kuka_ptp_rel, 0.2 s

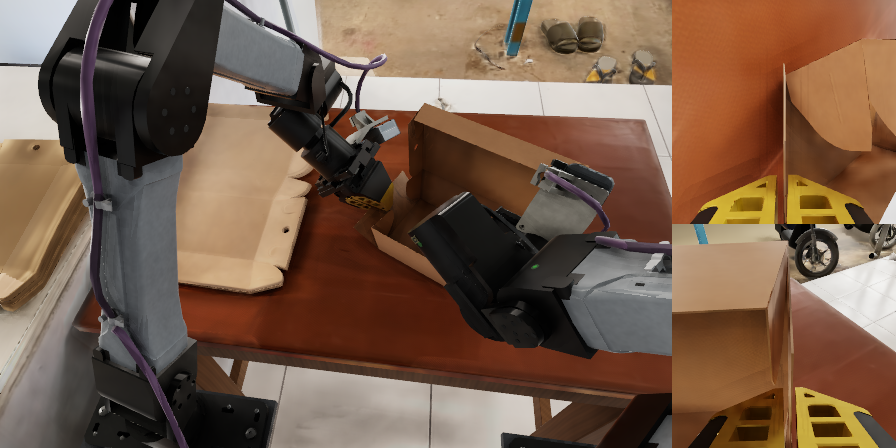R joints 50 72 23 -15 71 60, 251 -177 109, 82 -50 -29, -52 -85 2, 2. L joints -13 120 75 -48 48 12, 320 27 28, -21 -72 -66, -31 -59 74, 1. Camera -84 -4 542, 57 15 -81, 15 -99 -8

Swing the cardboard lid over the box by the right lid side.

R: PTP_REL {A1 0.10, A2 -0.27, A3 -0.75, A4 1.59, A5 0.30, A6 -1.17}
R: GRIP(0.0)
L: PTP_REL {A1 0.04, A2 -0.34, A3 -0.33, A4 0.29, A5 -0.10, A6 -0.05}
L: GRIP(0.0)
